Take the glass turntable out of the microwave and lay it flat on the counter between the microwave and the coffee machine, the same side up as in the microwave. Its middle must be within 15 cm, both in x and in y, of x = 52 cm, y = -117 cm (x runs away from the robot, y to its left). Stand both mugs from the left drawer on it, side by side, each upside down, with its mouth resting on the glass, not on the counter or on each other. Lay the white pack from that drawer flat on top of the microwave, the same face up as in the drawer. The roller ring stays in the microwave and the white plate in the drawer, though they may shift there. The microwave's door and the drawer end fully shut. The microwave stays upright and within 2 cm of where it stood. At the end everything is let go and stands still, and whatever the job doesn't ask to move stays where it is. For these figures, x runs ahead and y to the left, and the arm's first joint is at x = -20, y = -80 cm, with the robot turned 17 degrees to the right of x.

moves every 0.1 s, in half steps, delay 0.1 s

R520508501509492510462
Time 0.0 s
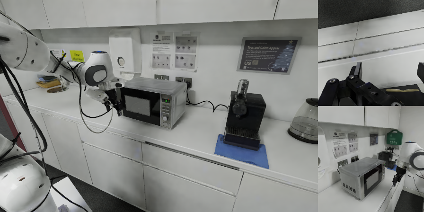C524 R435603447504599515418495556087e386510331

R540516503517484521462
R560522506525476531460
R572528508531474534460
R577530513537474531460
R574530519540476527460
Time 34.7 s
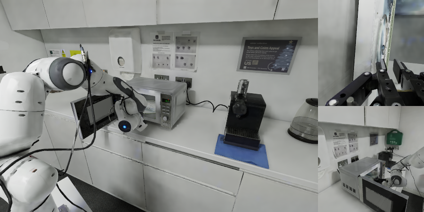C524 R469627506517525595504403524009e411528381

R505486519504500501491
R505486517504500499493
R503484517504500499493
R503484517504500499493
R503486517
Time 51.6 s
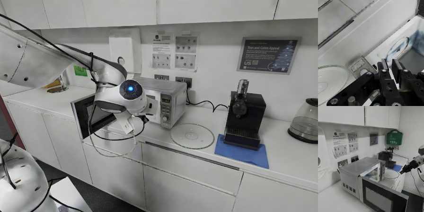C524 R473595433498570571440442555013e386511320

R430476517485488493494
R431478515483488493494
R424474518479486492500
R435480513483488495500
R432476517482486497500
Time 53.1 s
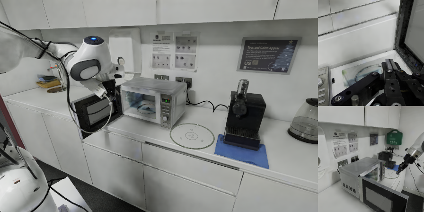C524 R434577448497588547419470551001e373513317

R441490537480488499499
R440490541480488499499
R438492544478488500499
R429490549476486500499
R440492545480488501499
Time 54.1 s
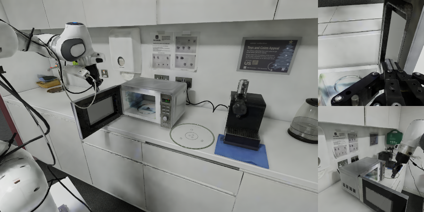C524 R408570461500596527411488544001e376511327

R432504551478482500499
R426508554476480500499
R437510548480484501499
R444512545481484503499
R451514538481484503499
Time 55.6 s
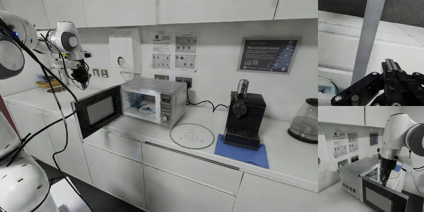C524 R387572474502599511403499526001e387511347

R491510507491496503499
R493510505491498503499
R493508503491498503499
R493508505493498503499
R493508505495498503499
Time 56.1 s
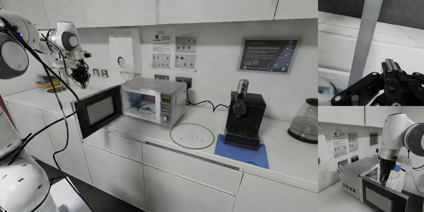C524 R386572475502600509403500525001e388511349

R497506504
R500504502
hold
hold
R501498496
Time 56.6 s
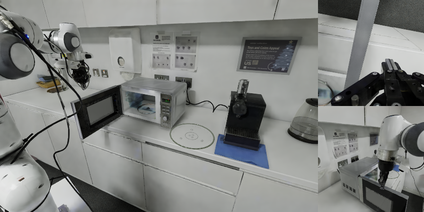C524 R386573476500600507403499525001e389511351

R501498496
R501498496
R503498496
R503498496
R501498496
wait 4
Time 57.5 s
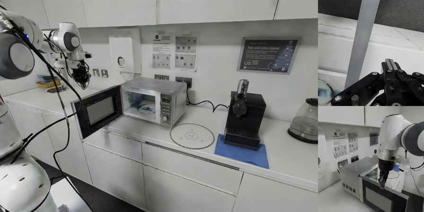C524 R386573475501600507403499525001e389511351

R501502496
R500504498
R500504498
R500504498
hold
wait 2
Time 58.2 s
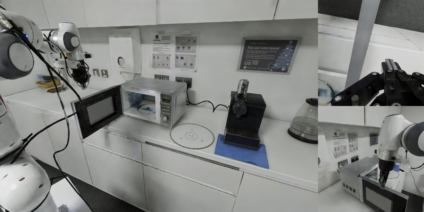C524 R386573475501600507403499525001e389511350

hold
R507530497496492501499
R511558494490482500499
R517584493486474502499
R514568500490478500499
R536550494494478497499
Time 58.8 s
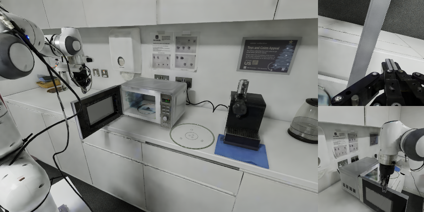C524 R387581472501600500402500518001e389511350

R555530485499476494499
R549514486501480494499
R561504476504480490499
R573500466506478487499
R568498467506480487499
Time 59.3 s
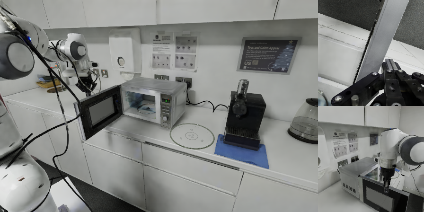C524 R396585468503600499400503507001e389511349

R577498462505480483499
R584500461505478481499
R590502462506476479499
R594502461506474479499
R596502460504474476499
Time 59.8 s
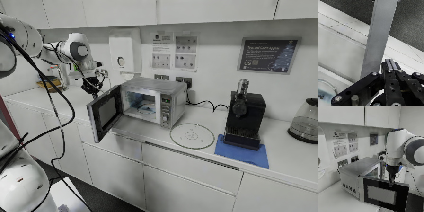C524 R410585461513599501401513496001e385510341

R598500458504474476499
R572500472503480482499
R573500478505478483499
R580500485505476481499
R594502486504472478499
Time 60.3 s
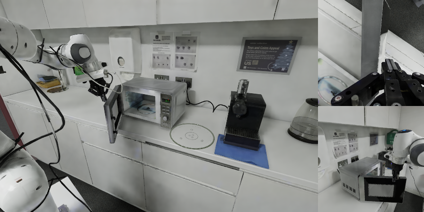C524 R425585454523597505404524485001e382510335

R601502491504472476499
R606502496504472476499
R606502500504472474499
R577500503503478480499
R574500505503476480499
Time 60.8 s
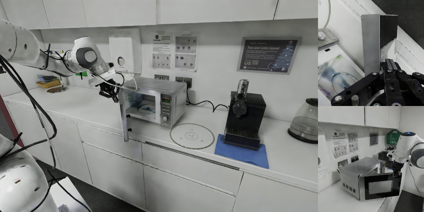C524 R443585452535593510411536473001e382510332

R580498507503474480499
R594498510504472476499
R572500508503478482499
R574502517503480480499
R577502527506478479499
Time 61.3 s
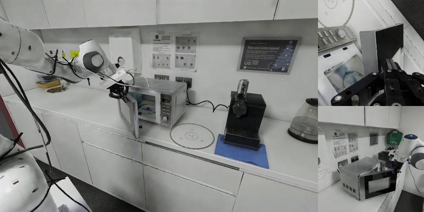C524 R456585452543589517419546465001e383510332

R587502535508474477499
R594508542508472477499
R601510548508472477499
R601512552510474477499
R598512557510474479499
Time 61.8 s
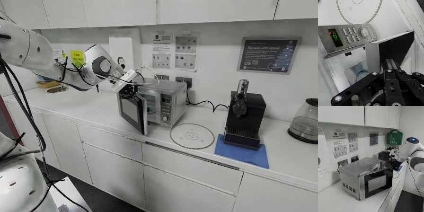C524 R472584456553580528432560458001e386510335

R597512563507476481499
R574510555504480487499
R563506559503486492499
R556502566501490496499
R557500573501492496499
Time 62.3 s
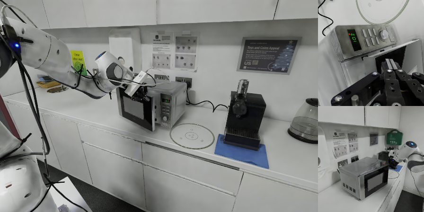C524 R484586461556575535440566455001e393510341

R560500575500492498499
R563504582500494498499
R565504584
R566506588
R566506590
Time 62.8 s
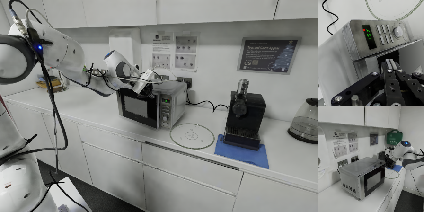C524 R492585471556574537441567455001e401511348

R553506572
R537506555
R500500500500500500499
R500500500
hold
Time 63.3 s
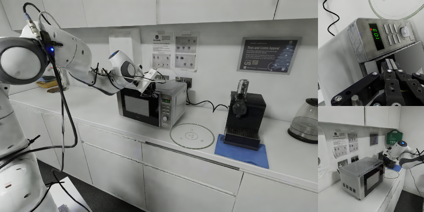C524 R495586473556575536441566454001e404512351

hold
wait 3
R490502496
R482502487
R473502479502496500499
R466500474
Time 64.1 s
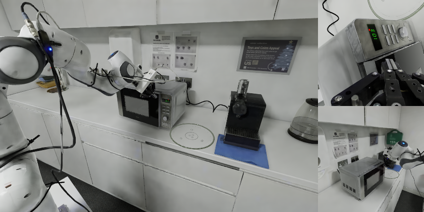C524 R493586471556575536441566454001e403512350

R485498495
R505498517
R524500541
R537502557
R547504569
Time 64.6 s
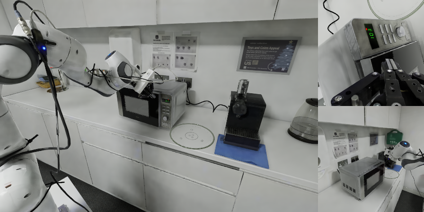C524 R493585471556574537442567454001e402511349

R554508576
R500500500500500500499
R500500500
hold
hold
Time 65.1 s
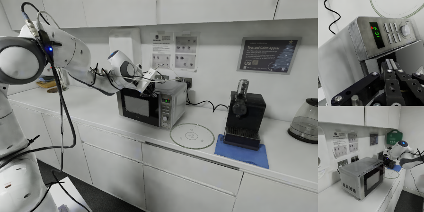C524 R494585473556574537441567455001e404512350

hold
hold
hold
R506500511
R513502520
R519504530
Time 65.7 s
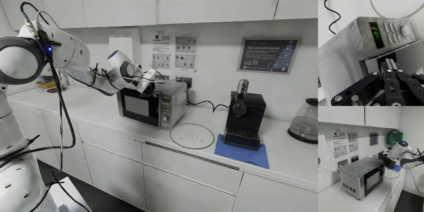C524 R494585473556574537441567455001e404512350

R528504539
R534506548498498500499
R539506555
R536506553
R534506548
R531506544
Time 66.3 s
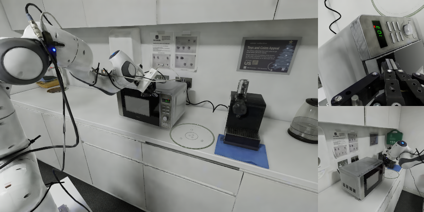C524 R495585475556574537441567455001e405513352

R528506539
R526506537
R523506532
R521504532
R521504530
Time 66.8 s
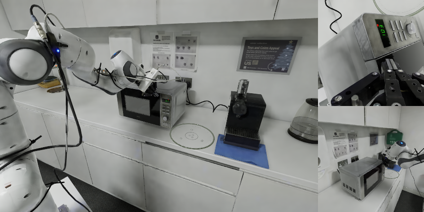C524 R497585476556574537441567455000e406513353

R506504513
R494502501
R485502491
R486502489
R481500483
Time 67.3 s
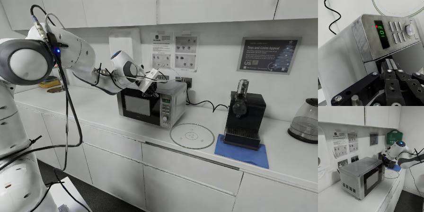C524 R496586476556574537441567454001e406513353

R477498478
R476496474
R474492471
R475492469
R477492470
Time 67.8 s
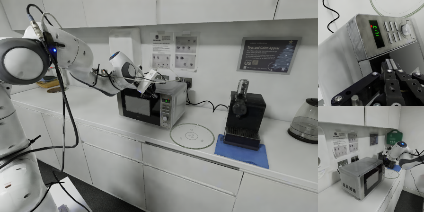C524 R494586474556574537442567453001e404512351

R477494470
R480494474
R483496479
R487496484
R490496486
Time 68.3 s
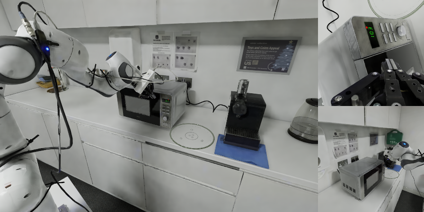C524 R492586471556574537442567453001e402512349

R492496488
R492496488
R493496491
R495496493
R497498495
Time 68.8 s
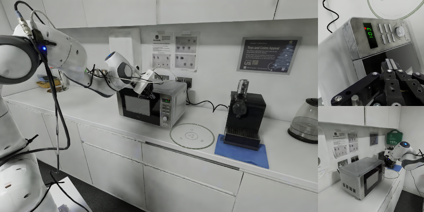C524 R491586470556574537442567453001e401511348

hold
hold
hold
hold
hold
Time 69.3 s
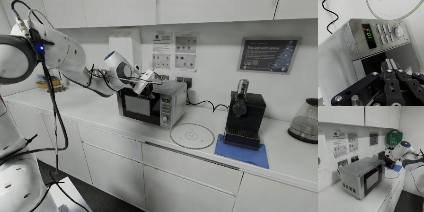C524 R491586469556574537442567454001e400511347

hold
hold
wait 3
R475516504
R450532506
R426548506
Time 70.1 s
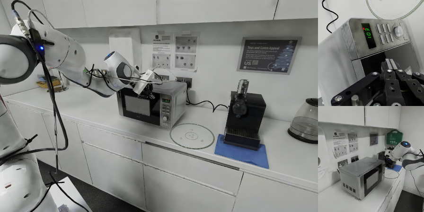C524 R489587470555575537442566453001e400511347

R435540503
R429536500499498496514
R426530495495496495506
R416530494495496493500
R432522493495498493494
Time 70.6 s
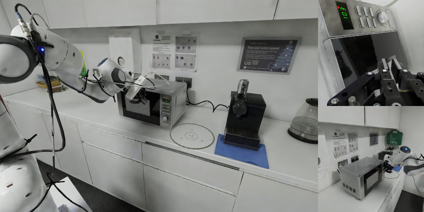C524 R476596472553576538443565449006e398511347

R430522492495498493508
R429524490493498493508
R418528490491496490508
R435522489491498490500
R433522487491498490507
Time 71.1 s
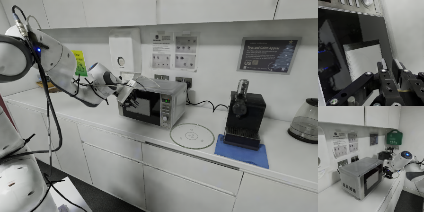C524 R461602473551577538447563444015e395511347

R433522487491498490507
R425526489490498490507
R439520490491500490500
R437520489493498491507
R435520491494498489508
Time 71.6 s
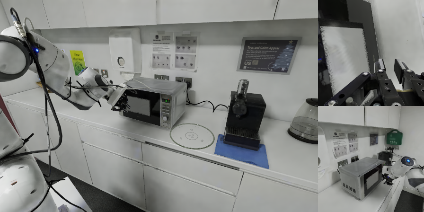C524 R448608473550578536450561438021e393511347

R427526490492498488508
R443518490494500489500
R440520494494498489507
R438522496494498489507
R430528496492496488505
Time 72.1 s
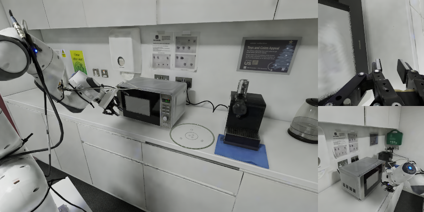C524 R434614473550579535455559433036e391511347

R443522499493498491500
R441526502493496491507
R439530504495496491507
R430538506493496491506
R444530505495498491500
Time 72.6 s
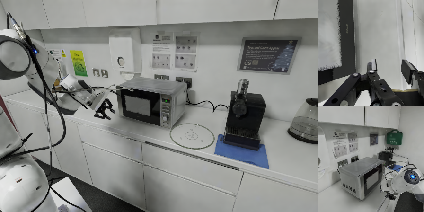C524 R420619472550580534460556428044e390511349

R444534509499496492505
R445536515503494492505
R440542516505494493505
R436554520511492494500
R434560521517490495500
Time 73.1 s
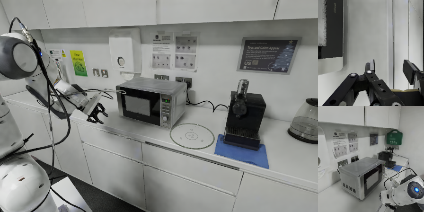C524 R408627473549579537465556425049e391512353

R441560522519490495500
R443566525527488498500
R444570529532486501500
R448566530534488504500
R446570529535486506500
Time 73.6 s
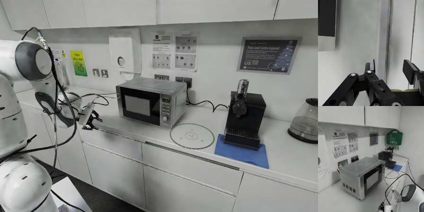C524 R398639475547572551473567431049e395515362

R448568532535486506500
R454562533535488506500
R466544531528492505500
R470534531526492504500
R474524532524492502500
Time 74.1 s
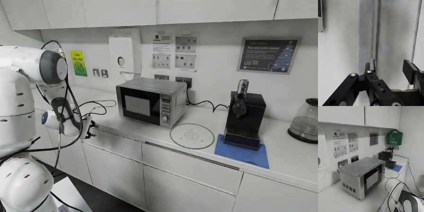C524 R390652477540565565476576439049e399520372

R474520534526492502500
R474518532524494502500
R477516531522494504500
R479512529520496503500
R481508529518496503500
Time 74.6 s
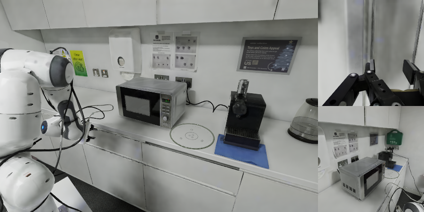C524 R387657478538559571478580445049e400523377

R481506529518496503500
R481504529518494503500
R483502530518494503500
R485498528516496503500
R489494527513498504500
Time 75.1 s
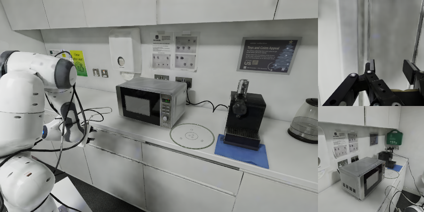C524 R385659479536556574479583448049e401525380

R490490525511498504500
R489488527511498504500
R489488527512498502500
R492490523510498502500
R493496515506498501500
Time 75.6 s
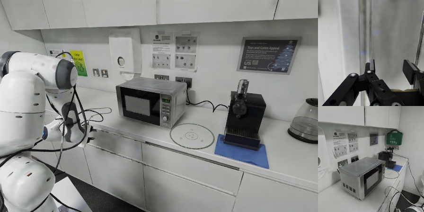C524 R384658481536554577478584451049e401526381

R497500508
hold
hold
hold
hold
